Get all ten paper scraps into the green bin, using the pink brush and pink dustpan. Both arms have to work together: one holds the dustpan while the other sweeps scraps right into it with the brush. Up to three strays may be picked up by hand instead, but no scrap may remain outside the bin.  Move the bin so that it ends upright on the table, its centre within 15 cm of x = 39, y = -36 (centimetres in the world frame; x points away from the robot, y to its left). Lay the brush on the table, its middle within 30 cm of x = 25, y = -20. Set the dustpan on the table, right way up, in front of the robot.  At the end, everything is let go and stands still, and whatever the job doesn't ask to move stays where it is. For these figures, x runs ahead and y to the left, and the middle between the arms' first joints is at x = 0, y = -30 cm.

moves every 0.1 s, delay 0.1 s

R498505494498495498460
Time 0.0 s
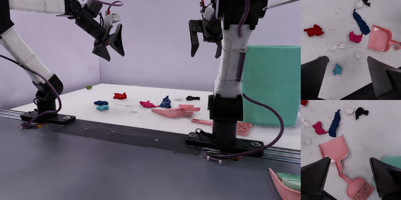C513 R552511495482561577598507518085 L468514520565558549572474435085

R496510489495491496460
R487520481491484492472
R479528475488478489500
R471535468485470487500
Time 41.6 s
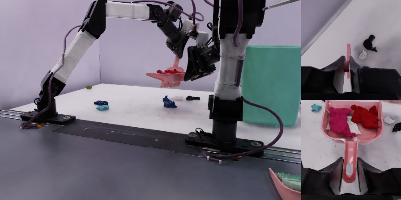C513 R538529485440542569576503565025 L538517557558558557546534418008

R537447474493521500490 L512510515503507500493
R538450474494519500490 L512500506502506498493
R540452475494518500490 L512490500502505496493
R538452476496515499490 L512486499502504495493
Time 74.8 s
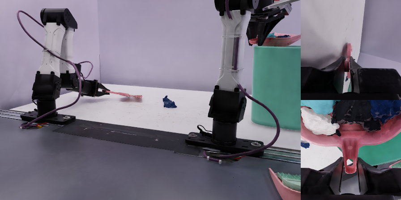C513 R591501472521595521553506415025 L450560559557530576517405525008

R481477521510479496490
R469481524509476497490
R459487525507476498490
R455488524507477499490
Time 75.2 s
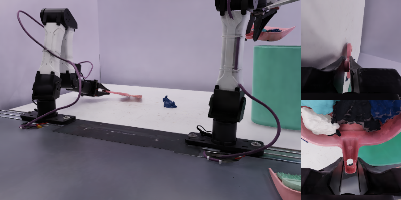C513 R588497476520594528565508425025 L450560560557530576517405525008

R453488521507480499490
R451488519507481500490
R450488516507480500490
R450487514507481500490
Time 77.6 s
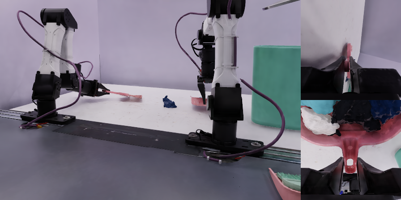C513 R558557487504600494598495483025 L450560560557530577517405525008

R509517506499498500490
R507511505
R507506505501500500490
R506507505
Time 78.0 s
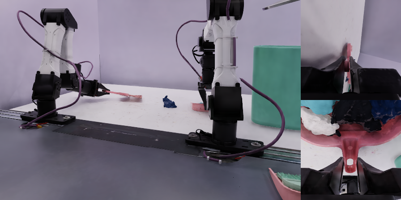C513 R559562487504599490599495486025 L450560560557530577517405525008

R506507505
R506507505
R506506505
R506506505
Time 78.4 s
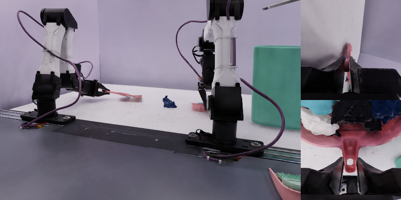C513 R559562487503599490599495486025 L450560560557530577517405525008

R506506505
R506506505
R506506505
R505505504
R505503505
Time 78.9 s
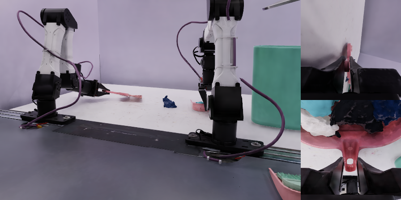C513 R559563487502599489599496486025 L450560560557530577517405525008

R504502505
R503501505
R502500504
R501499502
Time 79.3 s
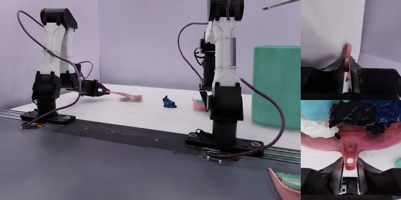C513 R560564488503599490599496485025 L450560560557530577517405525008

hold
hold
hold
R500499500500500499516
R500499500500500499516
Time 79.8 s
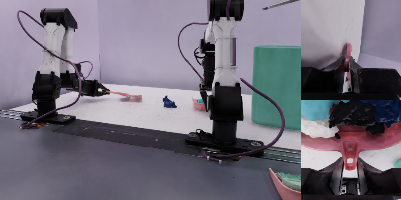C513 R560564488503600491599496485025 L450560560557530577517405525008

R500499501501500499515
R497498498
R497498501505500501500
R497497505510500500500
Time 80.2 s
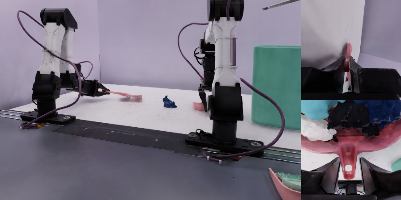C513 R562565490506600494599493485039 L450560560557530577517405525008

R498495510520500499500
R499486518530499497500
R500480522539499496500
R500478525542499496500
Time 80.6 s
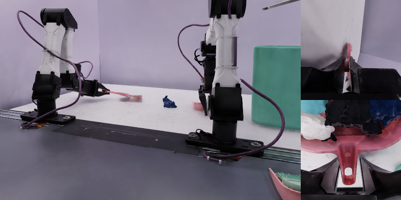C513 R562567488507600503599494484039 L450560560557530577517405525008

R500479527543499496500
R500478530544499495500
R500477530544499495500
R499475530545498495500
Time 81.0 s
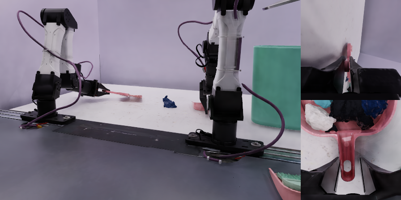C513 R562565489512591540598495482039 L450560560557530577517405525008

R498472530545498495500
R498470531544497495500
R498468530541497495500
R497467529540497495500
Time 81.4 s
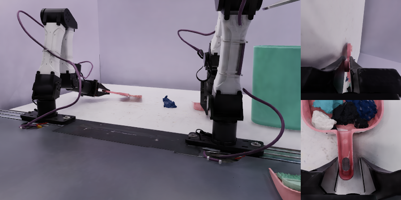C513 R563565489516573567598497480039 L450560560557530577517405525008

R496469525535496495500
R496471522531496496500
R495476518523496497500
R495482514517496497500
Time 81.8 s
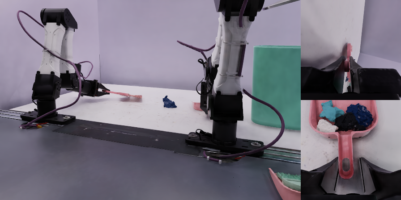C513 R563565491518555582598499479039 L450560560557530577517405525008

R495484512512496498500
R495484511509496498500
R494484512508496499500
R494485511507496499500
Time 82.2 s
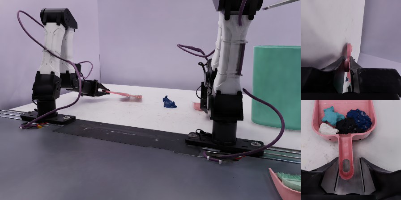C513 R563564491518549585598499479039 L450560560557530577517405525008

R494486510507496499500
R494487510506496499500
R495488508505497499500
R496491506504497499500
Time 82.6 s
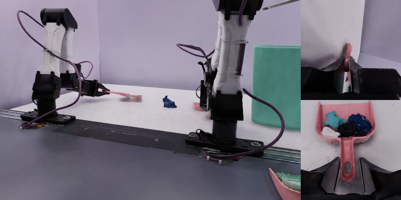C513 R563562493518546587598499480039 L450560560557530577517405525008

R497493505503498500500
R498494504
R498496502
R498498502
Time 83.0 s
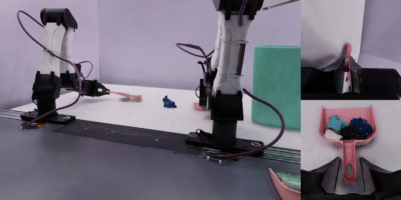C513 R562561493517544588598499482039 L450560560557530577517405525008

hold
hold
hold
hold
R500501500499500500460
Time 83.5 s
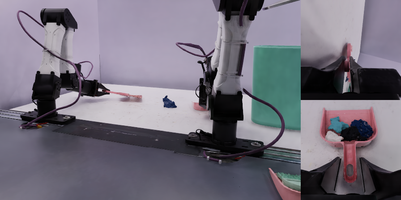C513 R562560494516543589598500482039 L450560560557530577517405525008

R500501500499500500460
R501501500499500500475
R500501500499500500476
R500501500500500500476
R501500501
R501497501502500500490
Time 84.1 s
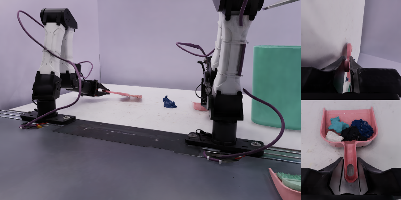C513 R562560494516543589598500482025 L450560560557530577517405525008

R501495501504500500490
R501491497505503499490
R502488494505505499490
R498476493505506498490
R497467492505508497490
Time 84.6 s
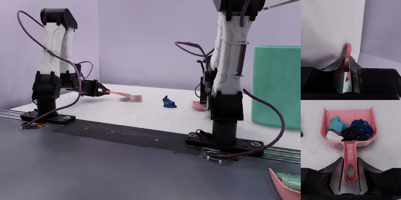C513 R561558494516541590599499483025 L450560560557530577517405525008

R499462488503510497490
R505458486501512498490
R512458481498514499490
R516460475495516500490
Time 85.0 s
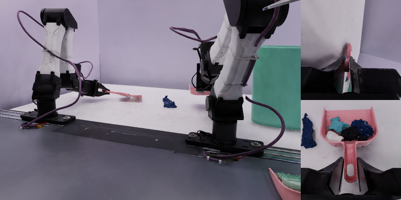C513 R557543494519532593598499480025 L450560560557530577517405525008

R517459471492517500490
R517457468491519500490
R517449467491520499490
R518443466492521499490
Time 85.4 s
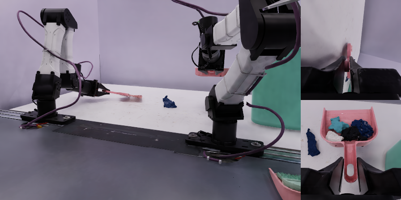C513 R559523489529531591595499470025 L450560560557530577517405525008

R520440467493522499490
R523439467493522499490
R528448469492523500490
R532456470491523500490
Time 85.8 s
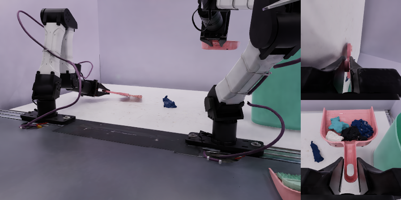C513 R561498483540531586590502457025 L450560560557530577517405525008

R538469470491523501490
R544477469491522502490
R549489466491521503490
R546495465492516503490
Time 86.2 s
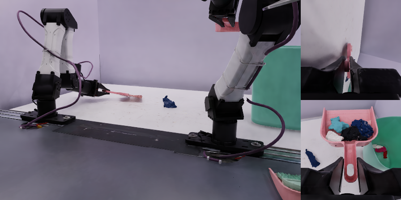C513 R571483477555535576581501441025 L450560560557530577517405525008

R536504464493508504490
R528508463494501503490
R521510464495497502490
R515509466497494501490
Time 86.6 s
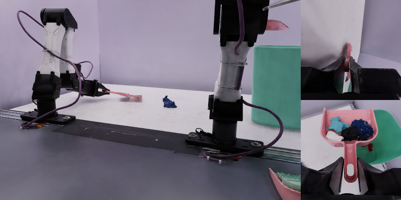C513 R584483469564541565571501429025 L450560560557530577517405525008

R512512472496495501490
R513514477495497502490
R512513486495499503490
R511509490496501503490
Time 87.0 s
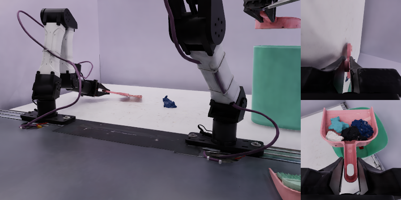C513 R592482455568541561567501425025 L450560560557530577517405525008

R506507496498500502490
R503506500
R502503501
R502502499
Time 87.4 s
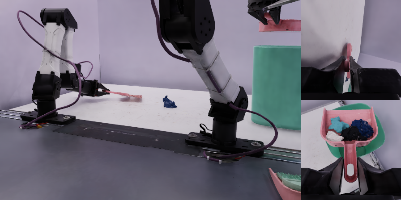C513 R594484453567544560566501425025 L450560560557530577517405525008

R502502499
R503502498
R502502499
R502502499
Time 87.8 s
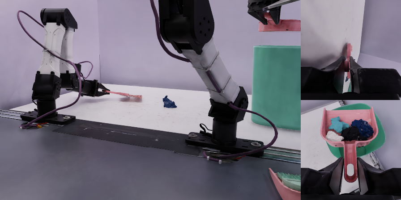C513 R594484453567544560566501425025 L450560560557530577517405525008

R501502500
R501502500
R501502500
hold
